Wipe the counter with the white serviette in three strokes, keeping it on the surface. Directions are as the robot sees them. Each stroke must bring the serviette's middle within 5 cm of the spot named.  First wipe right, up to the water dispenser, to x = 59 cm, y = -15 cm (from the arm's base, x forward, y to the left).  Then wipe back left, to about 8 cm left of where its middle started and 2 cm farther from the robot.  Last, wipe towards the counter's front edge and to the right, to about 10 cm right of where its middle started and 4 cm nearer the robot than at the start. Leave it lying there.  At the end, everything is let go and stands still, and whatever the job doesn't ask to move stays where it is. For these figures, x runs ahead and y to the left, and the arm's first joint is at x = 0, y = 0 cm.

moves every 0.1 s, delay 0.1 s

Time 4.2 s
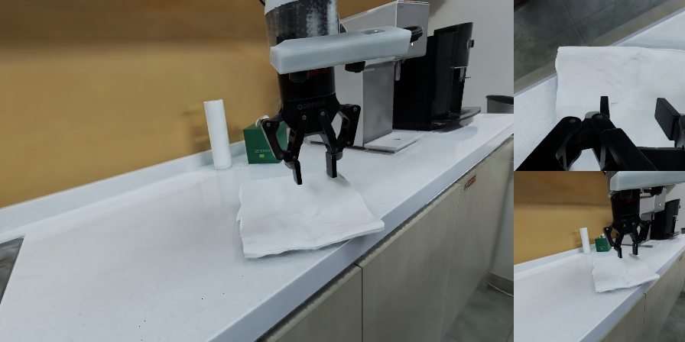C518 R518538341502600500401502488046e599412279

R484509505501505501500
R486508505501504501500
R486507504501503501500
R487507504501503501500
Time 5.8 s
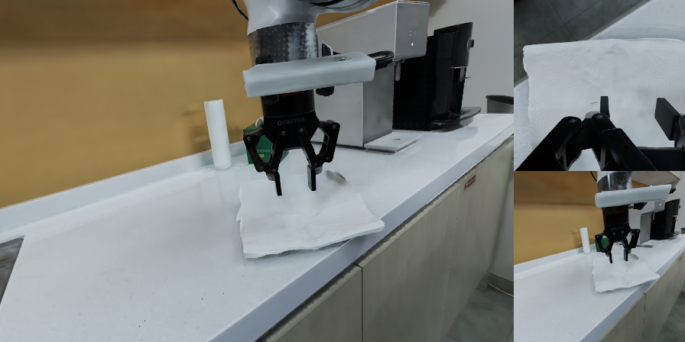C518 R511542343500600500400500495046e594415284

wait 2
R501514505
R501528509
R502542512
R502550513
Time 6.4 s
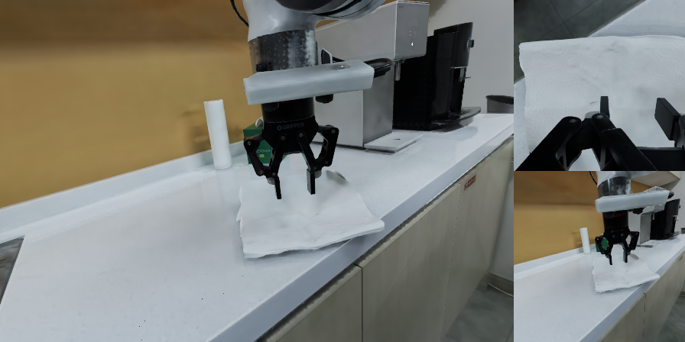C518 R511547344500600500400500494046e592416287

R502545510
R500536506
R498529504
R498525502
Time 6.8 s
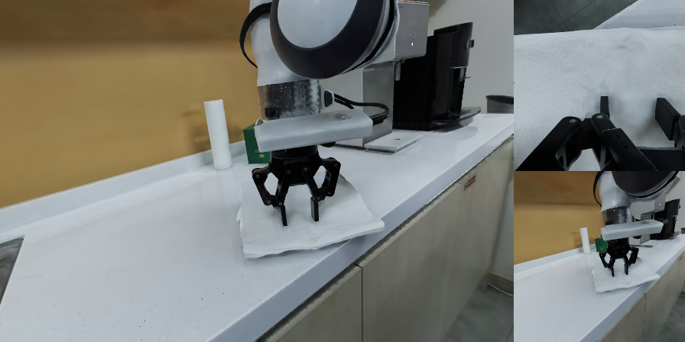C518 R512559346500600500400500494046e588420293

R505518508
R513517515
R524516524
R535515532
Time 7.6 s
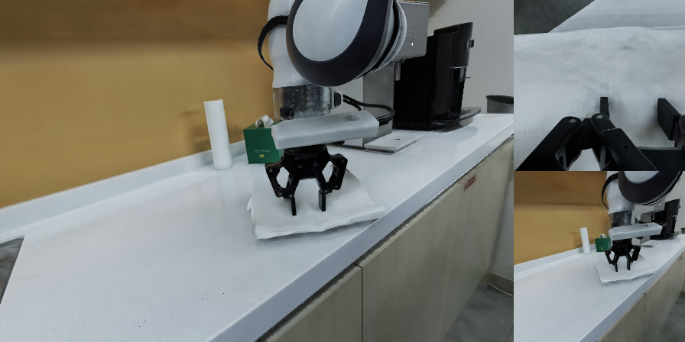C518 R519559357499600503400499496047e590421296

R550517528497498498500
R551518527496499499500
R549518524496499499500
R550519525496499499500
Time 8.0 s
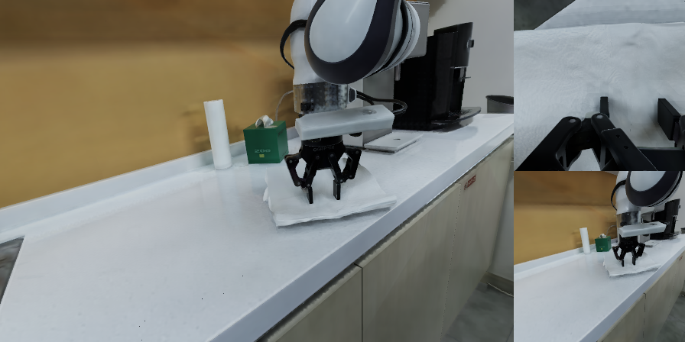C518 R528559366499600503400500495047e593421298

R551520526496499499500
R547521523496499499500
R549521525496499499500
R549522526496499499500
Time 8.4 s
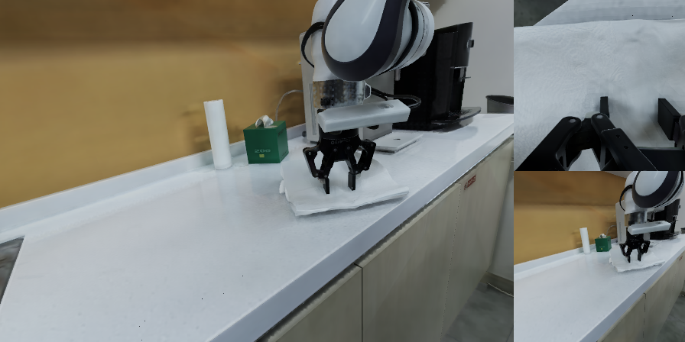C518 R538560375500600503400500495047e596421300

R546522524496498499500
R547522525496498499500
R549522527495499499500
R546522524495499500500
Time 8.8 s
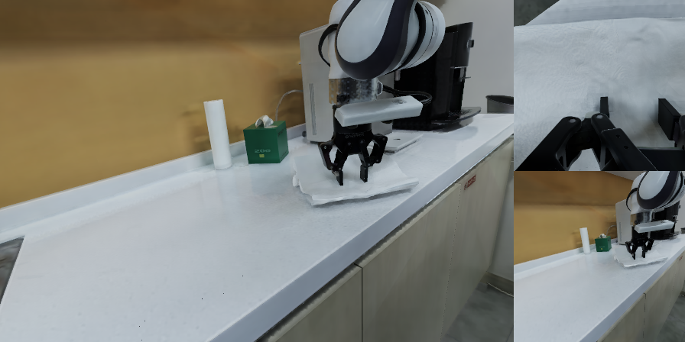C518 R548560383500600504400500495047e599422303

R548522525495499500500
R549522526495499499500
R546522523494499499500
R544522520494499499500
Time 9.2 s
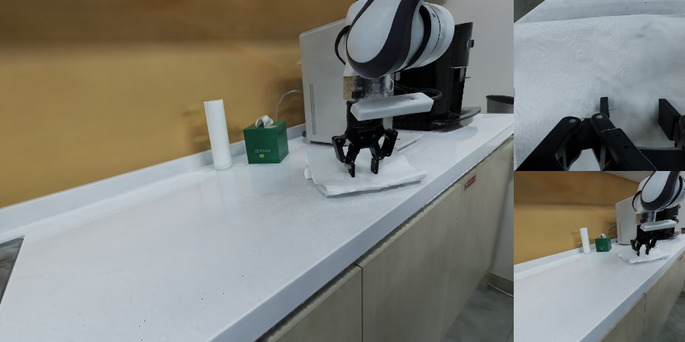C518 R559560393500600505400500495047e602423306

R541522518494499499500
R526520505494499499500
R512517493494498499500
R495516478494498499500
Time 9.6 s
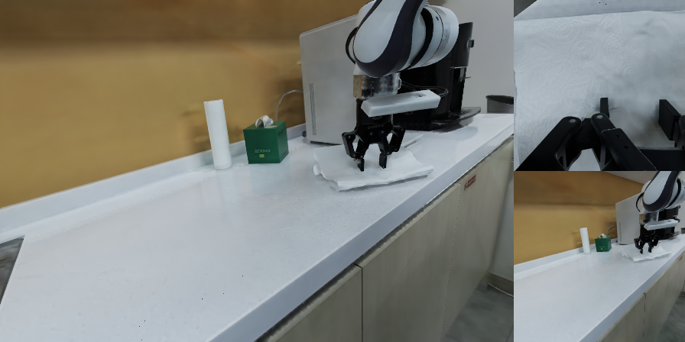C518 R565560398500600505400500496047e603424308

R483515468494498500500
R481514466494498499500
R472514457494499499500
R466515450494500499500
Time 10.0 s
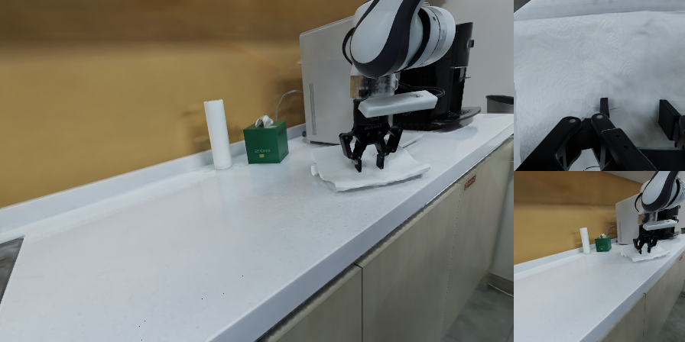C518 R562560397500600505400500494047e602424308

R472515451494500499500
R471515448495500499500
R471515446495500499500
R477515451495500499500
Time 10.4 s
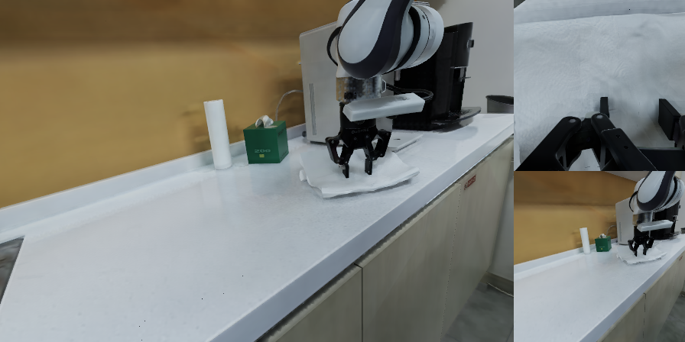C518 R552560390500600504400500494047e599424306

R474516449495500500500
R472516448496500500500
R478516454496500499500
R474515451496500499500
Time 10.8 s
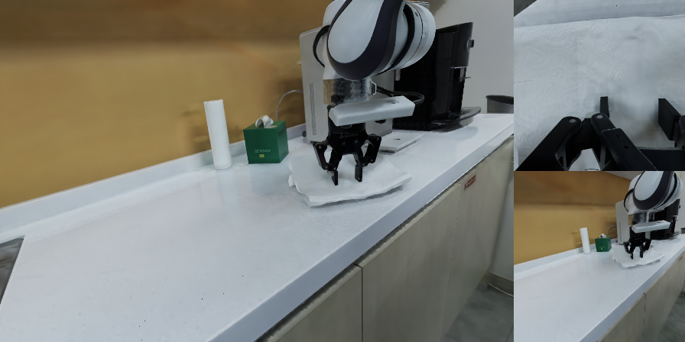C518 R543560382500600503400500494047e596423303

R472516449496500499500
R477515454496500499500
R475515452496500499500
R474516451496500499500
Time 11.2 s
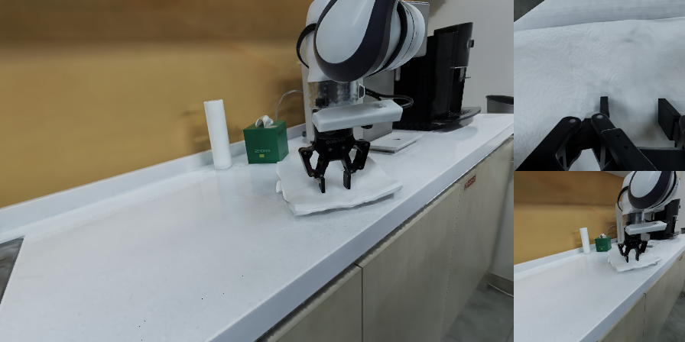C518 R534560375500600503400500494047e594422301

R479515456496500499500
R476516453496500499500
R474517451497500499500
R479517456497500499500
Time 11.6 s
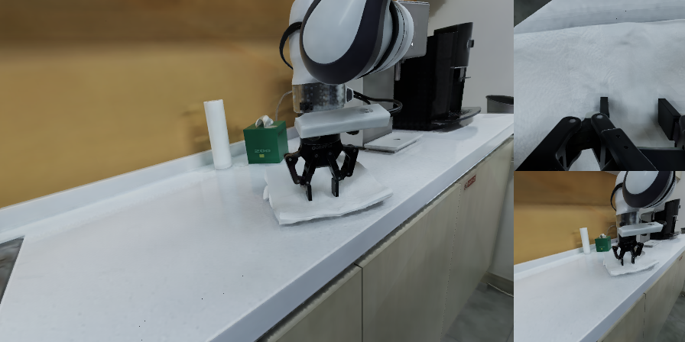C518 R525560367500600503400500494047e591422298

R476519454497500499500
R474520452496500499500
R479520457496500499500
R476521456496500499500
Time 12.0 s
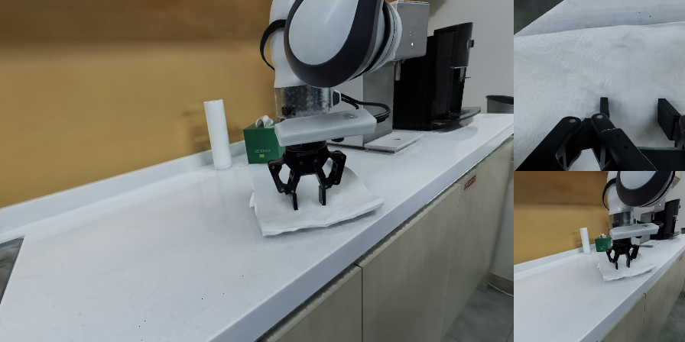C518 R517560359499600503400500494047e588422296

R473521455496500499500
R477522460496500499500
R473522458496500499500
R470522457496500499500
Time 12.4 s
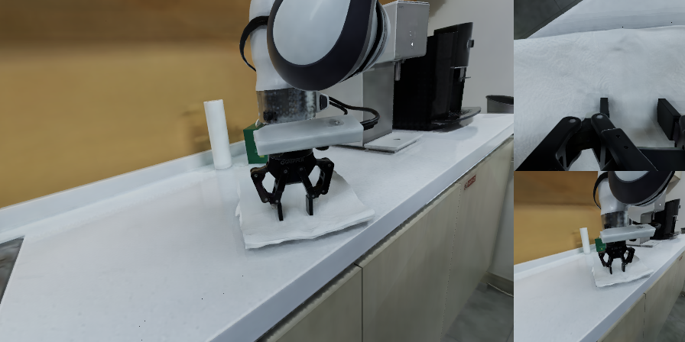C518 R510560352499600503400499494047e586422294

R475522462496500498500
R471523459496500498500
R469523458496500498500
R475522462496501498500
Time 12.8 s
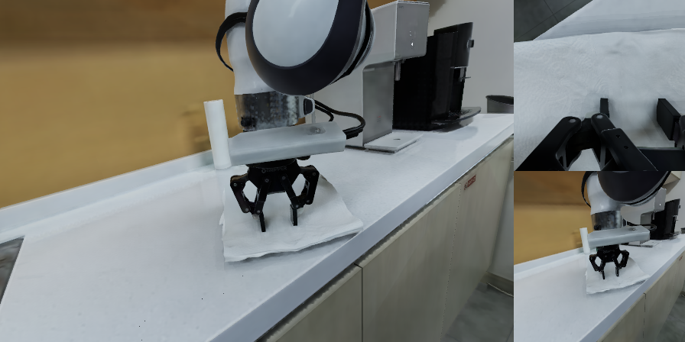C518 R502560345498600504400499494047e583423293

R477522464496501497500
R480523467496500497500
R498519477495500497500
R514516486495500497500
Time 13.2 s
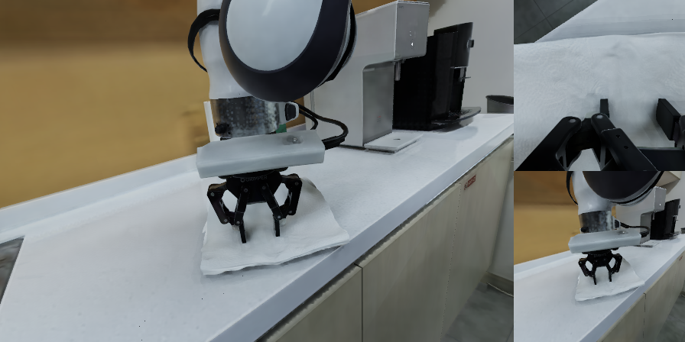C518 R495560339498600504400498494047e580424291

R532515495495500497500
R546515500495501497500
R558515505495500497500
R570515509496500497500
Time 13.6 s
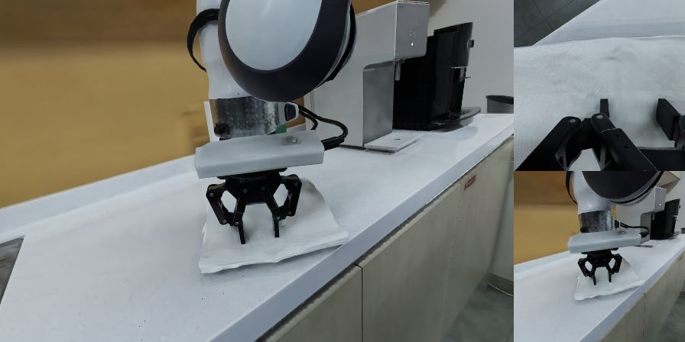C518 R497560340497600504400498495047e581423292

R575515510496499497500
R577515509496499496500
R577516508496499496500
R577516508496499497500
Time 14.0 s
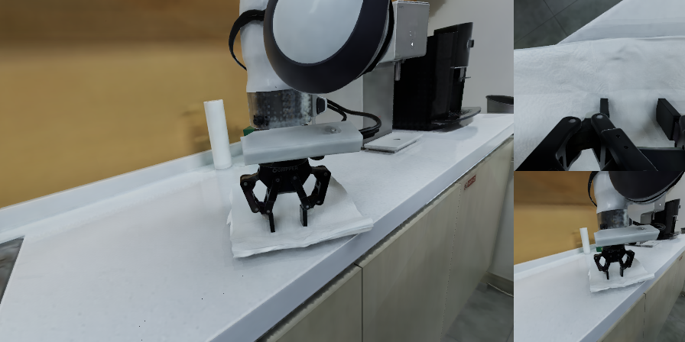C518 R510559346498600504400498495047e587420291

R575516507495499497500
R576516506495499497500
R576516506496499497500
R574516506496499497500
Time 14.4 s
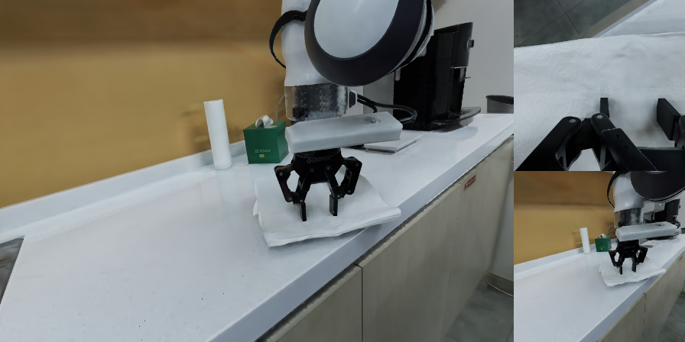C518 R524560351498600503400498495047e592418291

R570516503496499497500
R567515502496499497500
R553514496495499498500
R541512492495499498500
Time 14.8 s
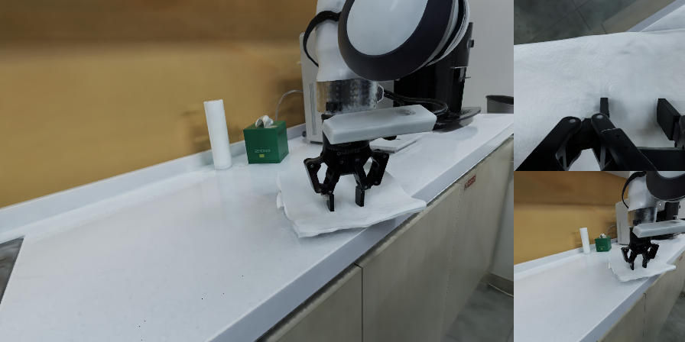C518 R537560356499600504400499495047e596416290

R531488489495499498500
R526464487496499498500
R523441487496499498538
R517421488497499499538
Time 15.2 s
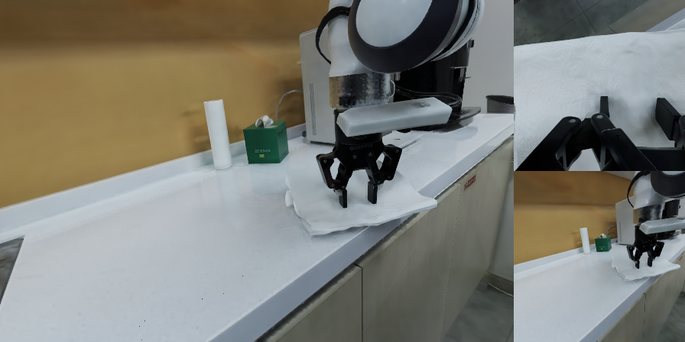C518 R541555356501600502400501495049e600414286

R513434489498499500535
R511455489498498501525
R509479488497498501516
R509495487496498500507
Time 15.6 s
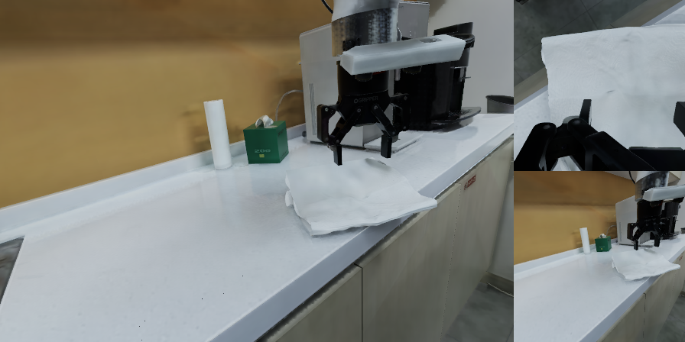C518 R542539356500600503400501496080e605410277

R508501488496498500500
R508501489496499500500
R506499492
R505497495
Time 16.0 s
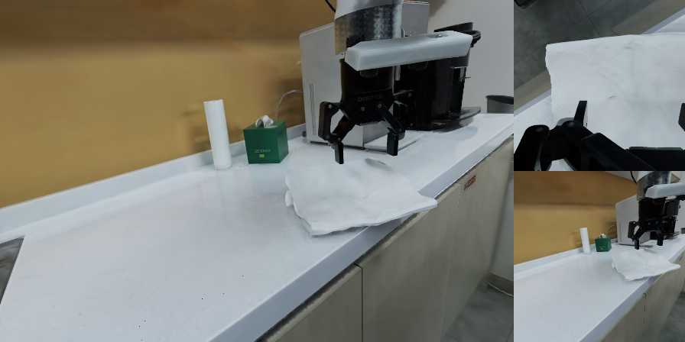C518 R543540354501600500400501495084e606410276

R503496497
R502496498
R500497499
hold
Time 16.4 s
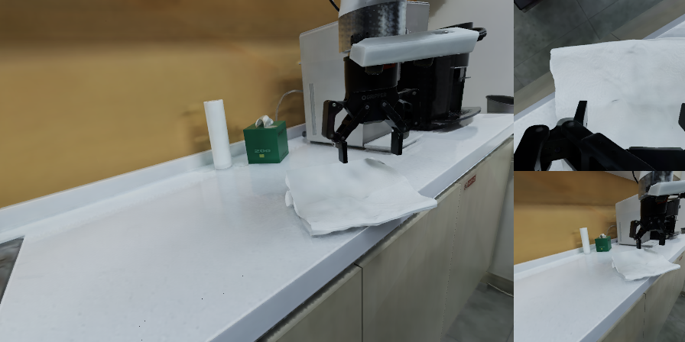C518 R545539353500600499400500494084e606409275

hold
hold
hold
hold
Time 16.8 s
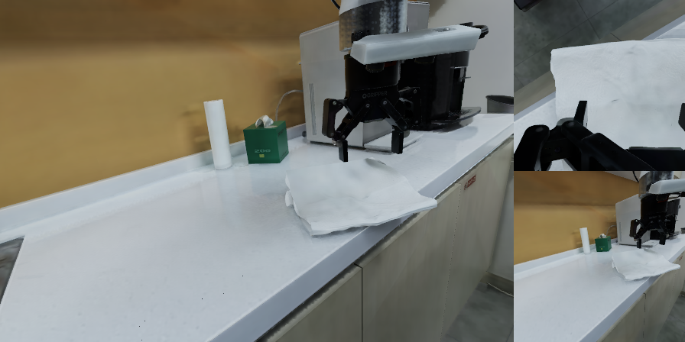C518 R545538353500600499400500494084e607409274

hold
hold
hold
hold
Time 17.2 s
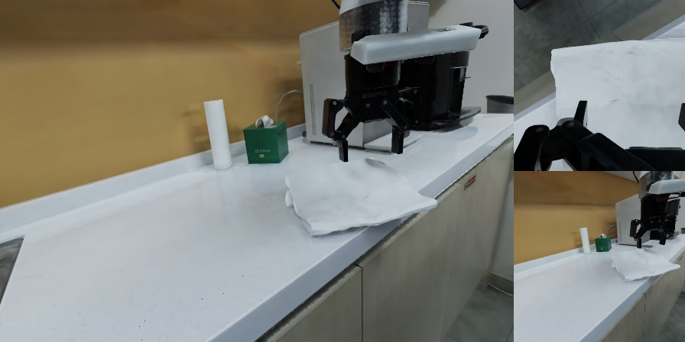C518 R545538353500600499400500494084e607409274

hold
hold
hold
hold
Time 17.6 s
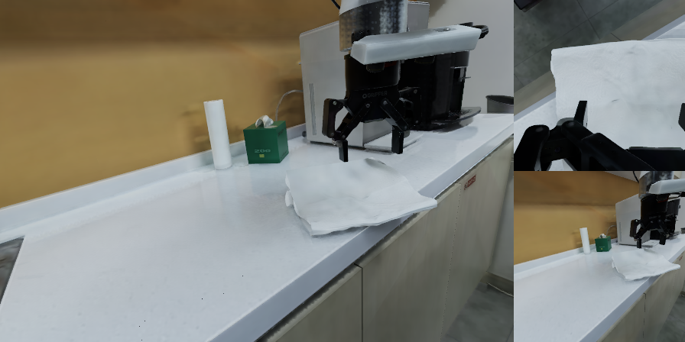C518 R545538353500600499400500494084e607409274

hold
hold
hold
hold
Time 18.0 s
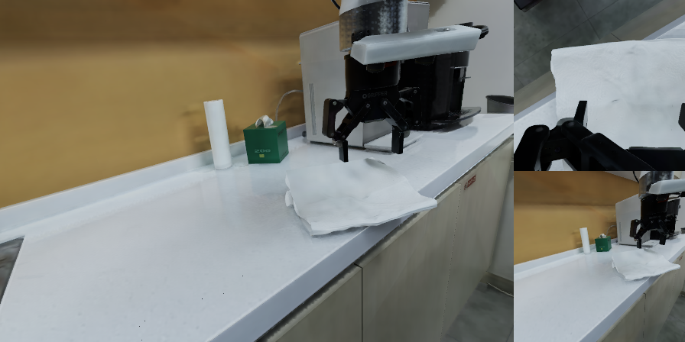C518 R545538353500600499400500494084e607409274

done
